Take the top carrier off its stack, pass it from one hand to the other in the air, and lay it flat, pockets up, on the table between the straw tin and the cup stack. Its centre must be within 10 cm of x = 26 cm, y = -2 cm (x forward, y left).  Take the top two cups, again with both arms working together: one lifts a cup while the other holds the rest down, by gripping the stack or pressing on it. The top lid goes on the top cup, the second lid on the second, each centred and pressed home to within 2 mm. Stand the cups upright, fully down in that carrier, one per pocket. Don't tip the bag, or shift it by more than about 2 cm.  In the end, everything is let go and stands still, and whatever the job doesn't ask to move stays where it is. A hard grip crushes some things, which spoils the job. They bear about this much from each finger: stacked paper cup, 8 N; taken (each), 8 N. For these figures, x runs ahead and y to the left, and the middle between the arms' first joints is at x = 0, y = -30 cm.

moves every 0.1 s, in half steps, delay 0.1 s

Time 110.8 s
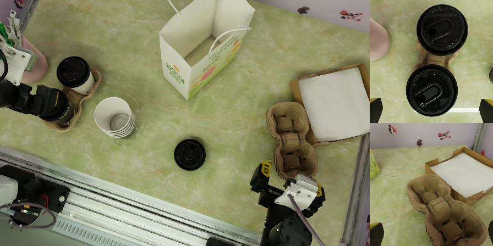C576 R560676267535535587593500463092 L411671313514589543595500468088

hold
hold
hold
hold
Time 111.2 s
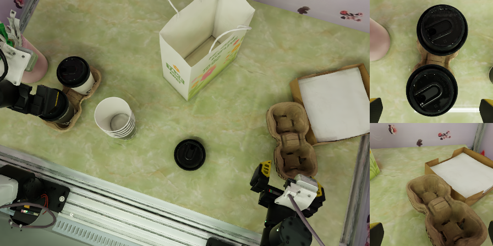C576 R560676267535535587593500463092 L411671313514589543595500468088

hold
hold
hold
hold
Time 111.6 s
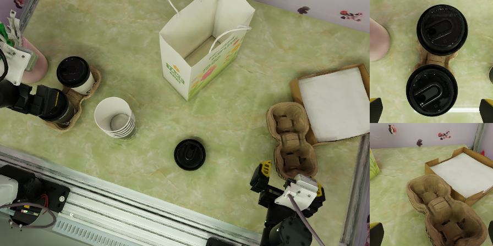C576 R560676267535535587593500463092 L411671313514589543595500468088

hold
hold
hold
hold
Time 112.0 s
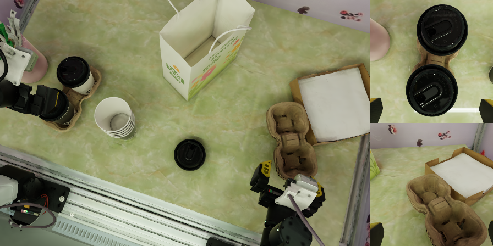C576 R560676267535535587593500463092 L411671313514589543595500468088

done
